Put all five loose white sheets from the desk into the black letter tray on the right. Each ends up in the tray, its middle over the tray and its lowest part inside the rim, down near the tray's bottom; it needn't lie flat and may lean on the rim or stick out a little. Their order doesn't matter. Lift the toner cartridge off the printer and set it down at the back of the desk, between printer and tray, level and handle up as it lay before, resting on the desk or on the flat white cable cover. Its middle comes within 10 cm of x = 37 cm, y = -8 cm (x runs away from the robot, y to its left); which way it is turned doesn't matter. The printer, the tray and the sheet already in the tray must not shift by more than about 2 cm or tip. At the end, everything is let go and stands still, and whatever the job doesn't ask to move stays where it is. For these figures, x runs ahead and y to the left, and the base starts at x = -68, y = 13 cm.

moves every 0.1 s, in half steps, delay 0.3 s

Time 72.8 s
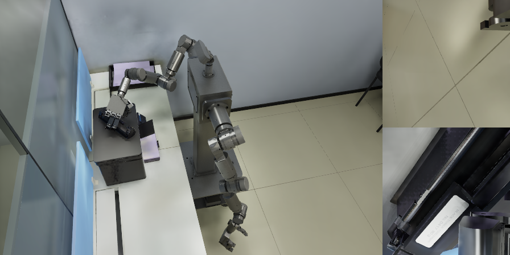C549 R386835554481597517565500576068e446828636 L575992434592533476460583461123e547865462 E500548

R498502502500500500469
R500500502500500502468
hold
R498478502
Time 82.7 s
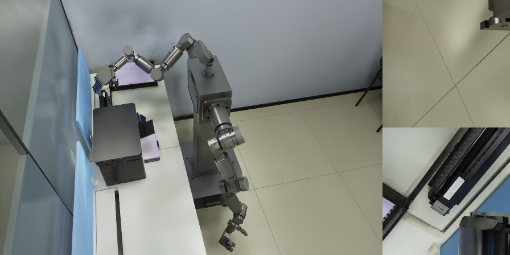C549 R351855655501596526598493521097e442825646 L574992434591533476460583461123e547865462 E500548

hold
hold
hold
hold
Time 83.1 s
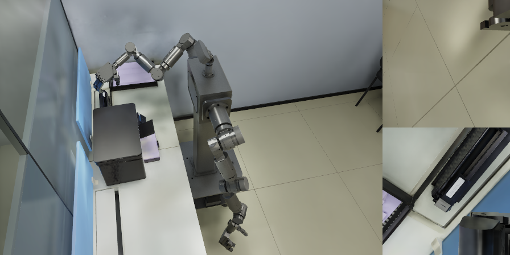C549 R352853655500596526598494521097e442823644 L574992434591533476460583461123e547865462 E500548

hold
hold
hold
hold
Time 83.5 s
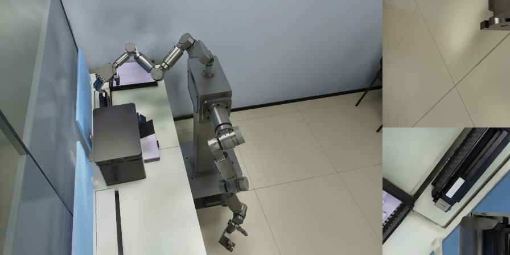C549 R352853655500596526598494521097e442823644 L574992434591533476460583461123e547865462 E500548

hold
hold
hold
hold
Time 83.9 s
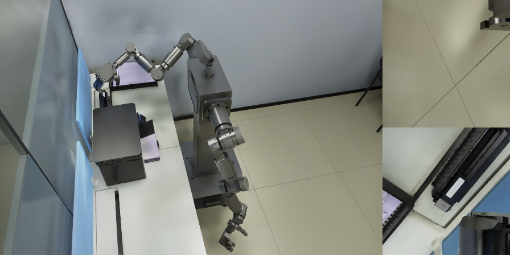C549 R352853655500596526597494521097e442823644 L574992434591533476460583461123e547865462 E500548

done
